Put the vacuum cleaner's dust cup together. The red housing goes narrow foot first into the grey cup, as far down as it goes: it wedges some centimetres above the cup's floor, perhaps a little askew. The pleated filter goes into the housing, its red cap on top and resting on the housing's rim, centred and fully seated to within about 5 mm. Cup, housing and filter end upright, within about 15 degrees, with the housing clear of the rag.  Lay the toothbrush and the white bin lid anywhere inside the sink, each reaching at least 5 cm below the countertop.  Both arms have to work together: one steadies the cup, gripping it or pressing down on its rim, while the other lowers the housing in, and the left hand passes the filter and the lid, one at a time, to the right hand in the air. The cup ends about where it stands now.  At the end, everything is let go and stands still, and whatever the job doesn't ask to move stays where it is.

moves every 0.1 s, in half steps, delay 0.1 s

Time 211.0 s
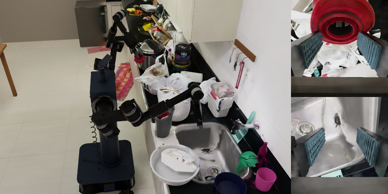C535 R590783586528595516510481598049 L489738739553583482551486585054 E476533

R439394550496486493500 L504466372505522496490
R436398553496486493500 L511478370503522497490
R432400552496486493500 L517486368503522497490
R425406552496484493500 L522498369503522495490
R419410552496484493500 L522508369501522496490
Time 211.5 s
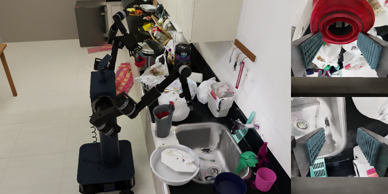C535 R571756600531593516495484599049 L492732704552581473567481572054 E476533

R409420546495482495500 L524516371501520498490
R400426545493482496500 L525522373501520498490
R392440538491482498500 L524528371499520496490
R385450534490480501500 L525532373497520497490
R378462530490480503500 L525536373496520495490
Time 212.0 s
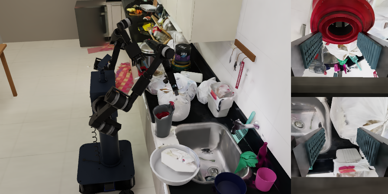C535 R544738612530594516477492597049 L499738670548579463579479558054 E476533

R375474529488480503500 L525536375496520495490
R377488526487480506500 L526536377496520495490
R376496524488480508500 L524538377496518495490
R404508529491486507500 L519534397497514497490
R433516535495492504500 L514528417499512496490
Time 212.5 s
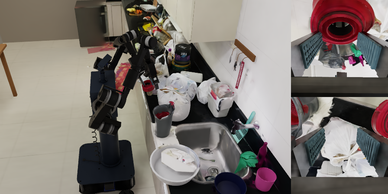C535 R512735619523597511460499592049 L505747638544576452587478544054 E476533

R462516527 L509520443499510498490
R483514519 L505512467
R493506510 L502506485
L501502496
hold
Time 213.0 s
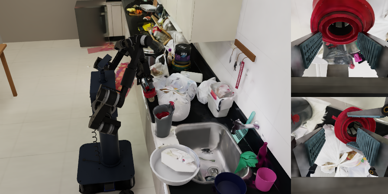C535 R506738624522597510458500591049 L507749630543575450588477541054 E476533

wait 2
R502510501
R505518503
R508534506501500502500
R511548509501500504500
R511546509
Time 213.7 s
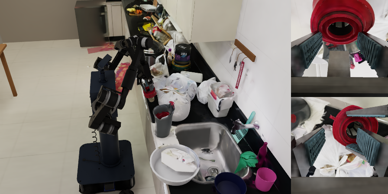C535 R508745625521597510459500591049 L507749630543575450588477541054 E476533

R510538506
R507530502
R504522501
R502510501
hold
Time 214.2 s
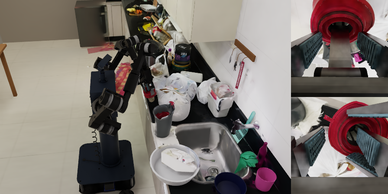C535 R509752626520597510458499591049 L507749630543575450588477541054 E476533

hold
hold
R500502500501500502462
R500500500501500502462
R500500500500500500472
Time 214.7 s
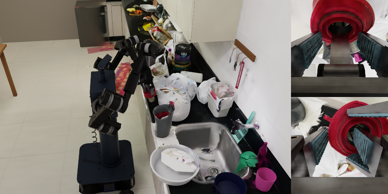C535 R510752626520597510459499591032 L507749630543575450588477541054 E476533

R498500501500500500481
R500500500501500502481
R501500502500500500481
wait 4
L500500500499502498526
L500500500499502498526
L500498500500500500520
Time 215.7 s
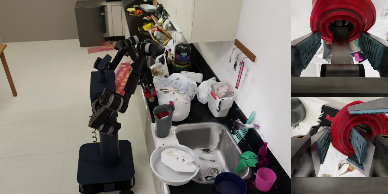C535 R510752626520598510459499591032 L507749629543574449589476540074 E476533

L500500500500500500505
hold
hold
hold
L493492506
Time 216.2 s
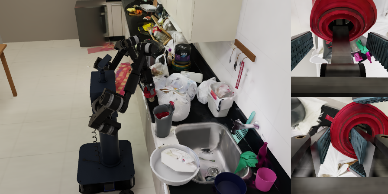C535 R510752626520598510459499591032 L507749629543575449588476540078 E476533

L489484512
R499498498 L482464526
R499498498502502499490 L474448539500498500500
R500490494502506501490 L498450567499490502500
R499480490502508501490 L525456589497482505500
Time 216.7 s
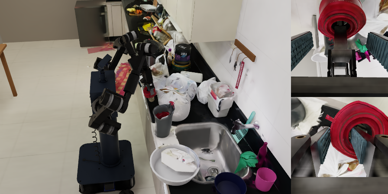C535 R510751626520598510460498592032 L503740638544575450588477542078 E476533

R498468486504514499490 L550470604498474507500
R499458482506518498490 L568484610498470507500
R498446471506522498490 L577494611498470507500
R498440465508526498490 L581500610498470507500
R498446455508526500490 L584506607497470505500
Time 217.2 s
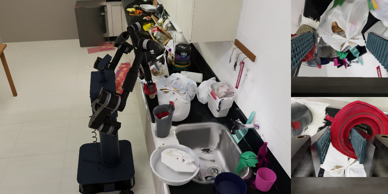C535 R509739619522597512477494597032 L521736667551577462574483565078 E476533

R499454444508526500490 L586508605497470503500
R499464436508526498490 L588512604497468503500
R497472430508524498490 L587514602495468504500
R497480424508522500490 L587516602495470504500
R498484419508522500490 L588518604494470502500
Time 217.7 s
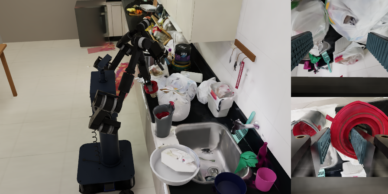C535 R509730602526596513500487599032 L545739695558578475553488584078 E476533

R502486420508522500490 L586522605494468500500
R507488423508522500490 L583524603494468500500
R517492427506520500490 L583528603494470500500
R526496428506520498490 L581532604496470499500
R536504436506520500490 L581538604495470497500
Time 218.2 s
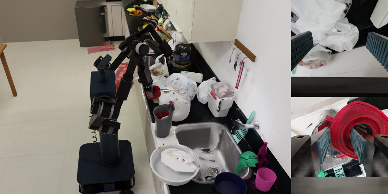C535 R512728582529595513520481596032 L568746724563577489525493596078 E476533

R544510444506516500490 L578542601493470498500
R539524460503512503490 L578550600493472498500
R528534473500510508490 L577556597493474498500
R520542488497506511490 L572560594492474500500
R514548498495502512490 L567564589492476500500
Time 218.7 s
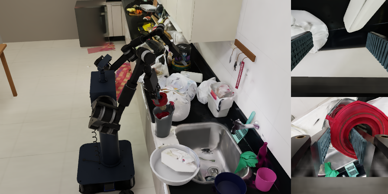C535 R520735572525596512531481593032 L589760751566575501499500600078 E476533

R510544499497502511490 L554556572494482500500
R507540502496502509490 L543548556494486500500
R504528501498500507490 L527532536496490499500
R502516499 L517518522498494499500
R502506499 L508506512
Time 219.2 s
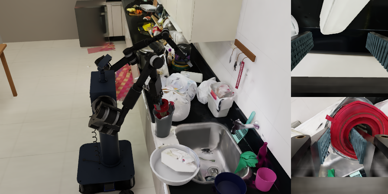C535 R522744572518598509532486594032 L599770765566575506486505599078 E476533

hold
hold
hold
hold
R502506499499500502490 L511506495502504499475
R504512501497500505490 L521510492503506497475
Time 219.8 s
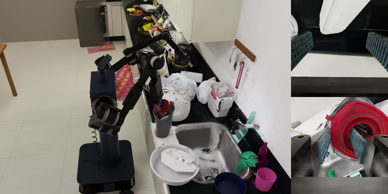C535 R523744572518598509533486594032 L601771765567574505487505599071 E476533

R507522502496502507490 L542522486506514490483
R511532501496502507490 L559532481511520487500
R510534499496500509490 L569538478512522484505
R508532500496500509490 L574540475512524484500
R507528502498500509490 L574542475512524484500
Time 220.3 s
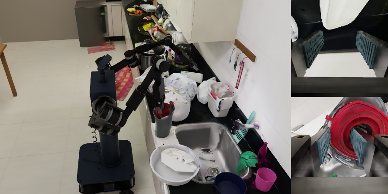C535 R525752573510599505534492594032 L617779760576565499505495600052 E476533

R505526503500500508490 L576542474512524482500
R504524501498500509490 L555540480507516488500
R504520501498500507490 L535536486504510493500
R501516502 L522532490503506497500
R500514500499500504490 L511530495
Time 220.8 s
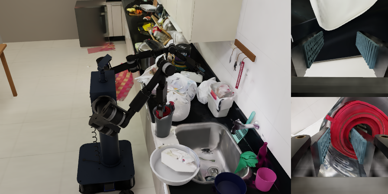C535 R526758573504600504534495594032 L630789756582557492518487597052 E476533

R502510499 L507526496
R500508500 L505522496
R500506500 L501512498
hold
hold
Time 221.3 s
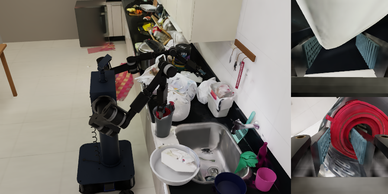C535 R526759573502600504534496594032 L631793755582557492519487597052 E476533

hold
hold
R500500500498500501514 L492502509501498502500
R500500500498500501512 L482502516500496506500
R500500500500500500510 L467502530501492510500
L455502538501490512500
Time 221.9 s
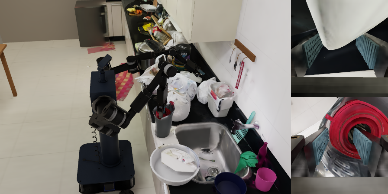C535 R526759573502600503534496594041 L627794757579561494516488598052 E476533

L448502544502488514500
L447502546501486516500
R500496500 L436502545501484518500
R500494500 L427504544501482518500
R500476500502500493500 L416502541502480522500
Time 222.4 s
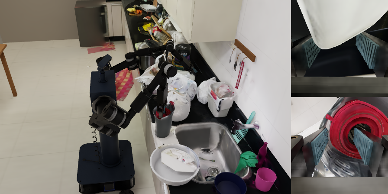C535 R526759573502600503535496594041 L611795768569573505504489599052 E476533

R499458498502500487500 L407504539501478527500
R495438495503500481500 L414504526499482527500
R490424494504500476500 L420504518497486528500
R492442494503500482500 L443502510500490521500
R495464495503500489500 L468500503499494513500
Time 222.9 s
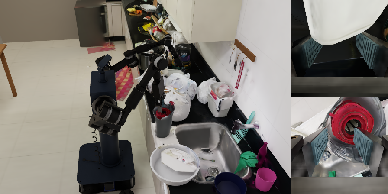C535 R525744572518598506533488594041 L589796776548587515491488599052 E476533

R498482499 L486500502500496506500
R498494501
hold
hold
hold
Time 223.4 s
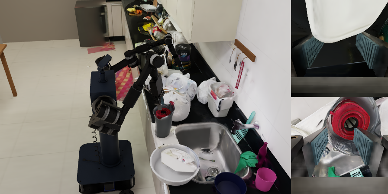C535 R524742572520598507533487594041 L587796776545588515490488599052 E476533

L509502502496502501489
L518504503490502503489
L510516506493504504492
L499528504495506505500
L473518514496496507500
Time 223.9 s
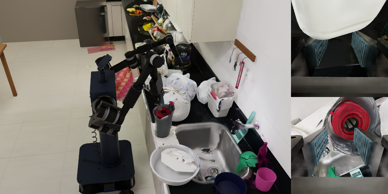C535 R524742572520598507533487594041 L589799777543590509494493600039 E476533

L451506518498486507500
L443502520499486511500
L438500524498486515500
L428500518499486519500
L421502516502486520500
